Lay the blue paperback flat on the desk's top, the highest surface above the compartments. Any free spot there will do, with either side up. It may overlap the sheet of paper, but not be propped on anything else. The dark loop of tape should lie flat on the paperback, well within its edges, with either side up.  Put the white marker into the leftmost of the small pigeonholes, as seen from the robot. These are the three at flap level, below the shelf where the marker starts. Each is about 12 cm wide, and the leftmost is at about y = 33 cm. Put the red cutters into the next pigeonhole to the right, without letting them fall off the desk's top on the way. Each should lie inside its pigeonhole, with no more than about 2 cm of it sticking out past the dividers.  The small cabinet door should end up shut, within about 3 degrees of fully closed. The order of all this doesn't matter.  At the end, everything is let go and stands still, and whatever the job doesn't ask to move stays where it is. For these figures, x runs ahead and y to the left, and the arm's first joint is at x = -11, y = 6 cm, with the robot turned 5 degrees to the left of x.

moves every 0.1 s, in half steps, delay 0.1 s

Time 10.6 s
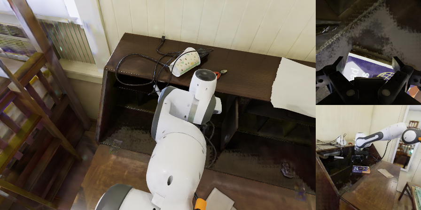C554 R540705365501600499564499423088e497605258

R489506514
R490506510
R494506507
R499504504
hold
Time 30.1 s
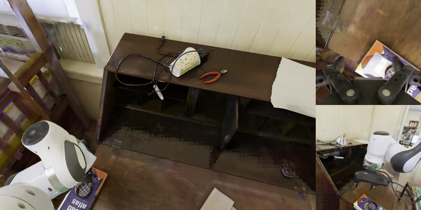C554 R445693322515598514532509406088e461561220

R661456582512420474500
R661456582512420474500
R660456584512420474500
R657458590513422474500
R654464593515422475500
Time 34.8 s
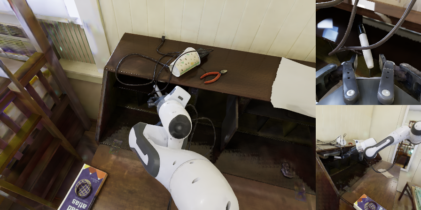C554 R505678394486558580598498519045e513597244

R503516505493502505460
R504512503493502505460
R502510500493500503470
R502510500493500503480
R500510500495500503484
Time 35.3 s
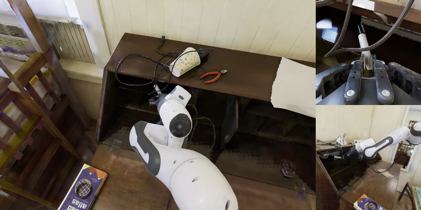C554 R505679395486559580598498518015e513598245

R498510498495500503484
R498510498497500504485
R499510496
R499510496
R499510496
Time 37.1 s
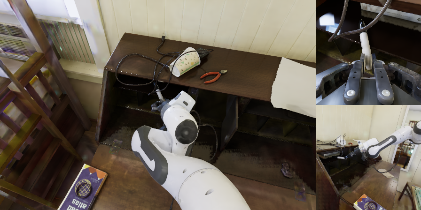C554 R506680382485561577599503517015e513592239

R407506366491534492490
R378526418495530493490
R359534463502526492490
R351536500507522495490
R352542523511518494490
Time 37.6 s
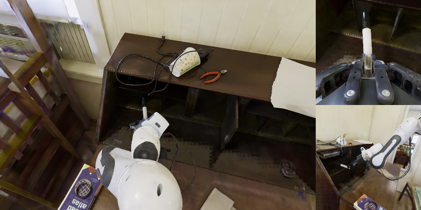C554 R481694368496569573600503503014e489582245

R377542544513516495490
R400542569514516493490
R452528604516516493490
R493514635516518493490
R522500652518516493490
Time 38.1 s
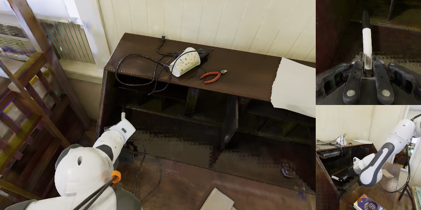C554 R459708375503569572600502495014e466592257

R530492659515514495490
R528486659515510495490e439598540
R521480655513506497490
R512478641515506497490
R506478628515508499490
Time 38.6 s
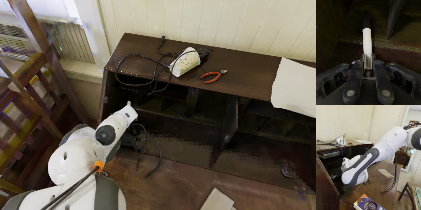C554 R464713397507569572600499491014e456608265

R504480607515510499490
R502490588512512500490
R500496567512512500490
R499500553510510500490
R499500536510508502490
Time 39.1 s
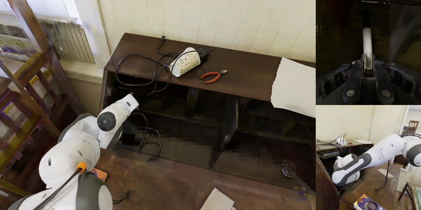C554 R465712410511566574599498486014e449620267

R499500524506506501490
R501500516505506503514
R500500510504506503514
R500500508504504503514
R501486513506504501505
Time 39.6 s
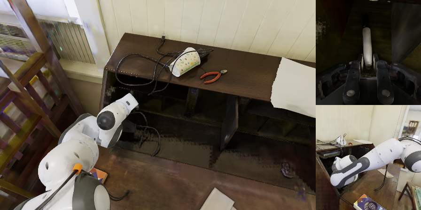C554 R465714411512566574599498485028e447624267

R496486509505504503500
R498486508505504503500
R499486506
R499486506
R499486506
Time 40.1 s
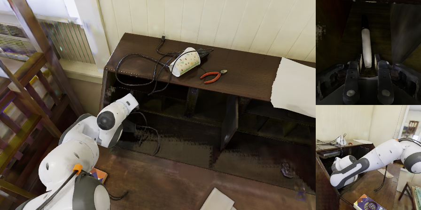C554 R465714412512566574599500484028e447625268

R499486504
R501486504
R501486504
R504486503
R504490503
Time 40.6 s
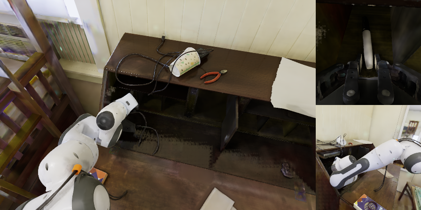C554 R465713413512565575599501483028e447626268

R502494500
R502496498
hold
hold
hold
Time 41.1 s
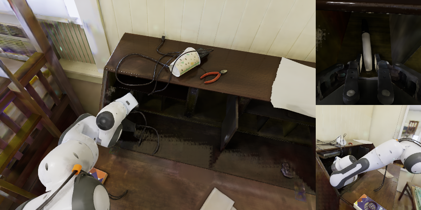C554 R465712413513564576599500483028e447624267

hold
R497488483
R494476470
R489460436
R484448407
R501436376490498500500
R520426355486498499500
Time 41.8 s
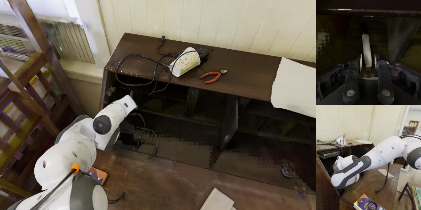C554 R464706407515561578598501481028e448615265

R568424347481500502500
R606426344477504503500
R636432346474506505492
R650434349473508505492
R645440352472506508492
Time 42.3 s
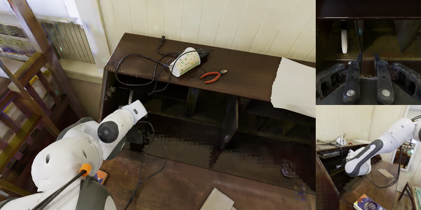C554 R485693386519567572596501473019e458591256

R638444355471506510500
R637442359471506510494
R637442361474506509500
R634442364474506509493
R631444368475506511500
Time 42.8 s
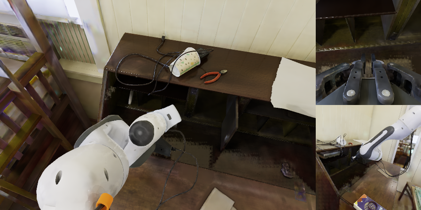C554 R515683365523577560593501464012e468575243

R631446370475508511494
R628444373477508512500
R625448377479510512493
R624452383481512514500
R624458393481512514495
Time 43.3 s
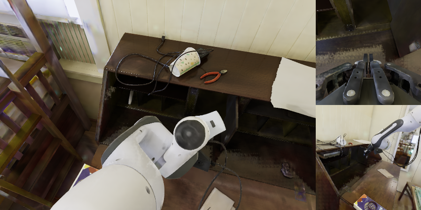C554 R546673343524585547590498456002e474566231

R628460402481514514500
R631466429481514514500e546500487
R634472452483514513500e548516516
R620482494485510511500
R606494530488508510500
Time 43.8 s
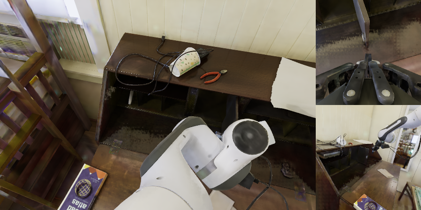C554 R571667327522591536585500447000e480566228

R578504575491502506500
R558512604493500503500
R522514611498500502500
R493514605
R457510589506498499500
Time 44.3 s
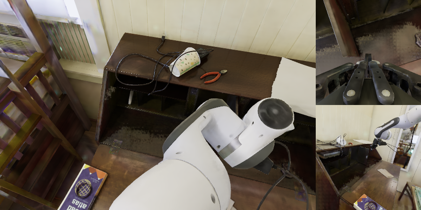C554 R580667339523592532584498446000e484572237

R434502574513496499500
R414496570520494494500
R400500567524492491500
R396502566527490489500
R396500566526488491500
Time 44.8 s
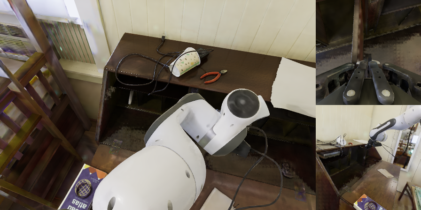C554 R565667355528586544586498450000e480575241

R408500571526488491500
R421500578526486491500
R444498584525486489500
R463498588523486488500
R488500579518488490500
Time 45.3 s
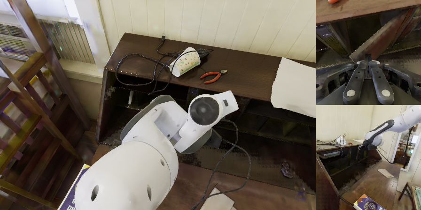C554 R551667369528577557589501455000e478576243

R507502573516490491500
R520500561512492492500
R526500552509492494500
R527500548509492494500e538532522
R525500548509492496500
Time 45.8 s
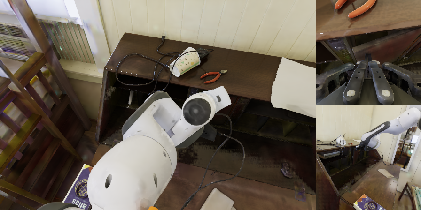C554 R551667378529571564591500459000e481581247

R522500541509494496500
R519500535507494495500
R515500528505494495500
R510500520503494496500
R509500516
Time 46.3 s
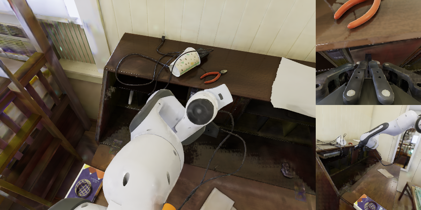C554 R553667382528569567592501460000e484583249

R510500512
R508500512
R508502510
R508502510
R505502507
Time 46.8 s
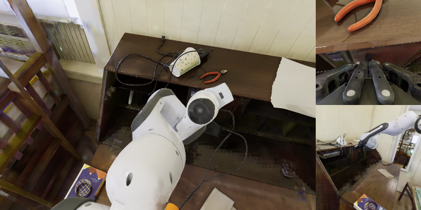C554 R554667383528568567592500462000e485584249

R503502505
R499500504
R499500504
R499500504
R499500504
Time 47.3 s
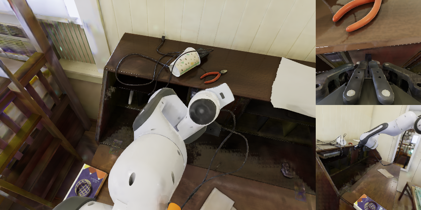C554 R554667383528568567593500462000e485584249

R499500504
R499500504
R499500504
R499500504
R499500504
R496488491
R491478476
R485462456
R479444434
R476412436500502500500
R474392439498504502500
R467402452500512500514
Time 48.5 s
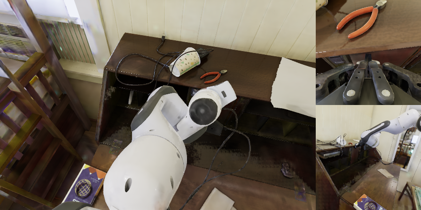C554 R555658381530566569592499462000e482580246

R459420463504522501510
R451456470506530499517
R452480476509536498508
R459488479513538497518
R470490486515538495510
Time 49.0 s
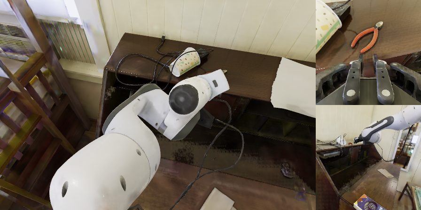C554 R547645381541561567586499449023e468577245

R485492485511532494509
R497492483509526494500
R511494478507520497500
R517496475506514499500
R520496473505512503500
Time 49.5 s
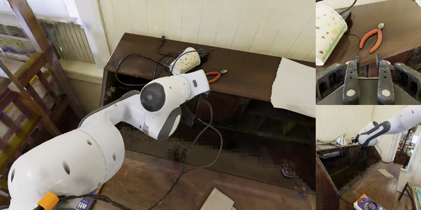C554 R543644382551556565580497439032e454582249

R517494475505510503500
R513494476503508505500
R507498477503506505500
R500502482
R495502487
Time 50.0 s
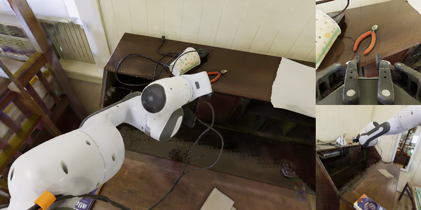C554 R545644380554555564577499436032e454582249

R493500493
R493498494
R496496497
R498496498
hold
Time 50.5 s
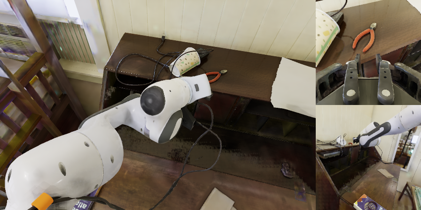C554 R545643379553556564577501436032e453581248

hold
R498502502
R497504504
R498502502
R500502502
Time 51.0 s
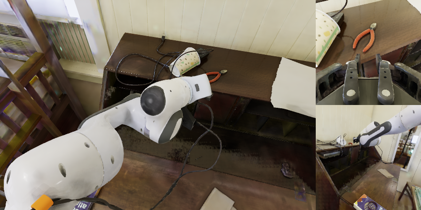C554 R544644379553556564577501436032e454581248

hold
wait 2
R512502509
R521502519498502500500
R541506539498506500500
R557506559498508500500
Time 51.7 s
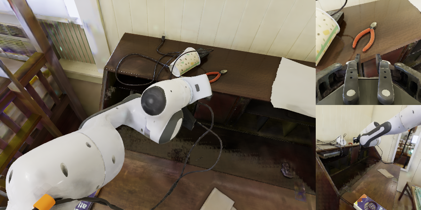C554 R546644379553556564577500436032e455582249

R570514576498512500500
R574524585498514500500
R562538578500512500500
R543548568500510500500
R524552552500506500500
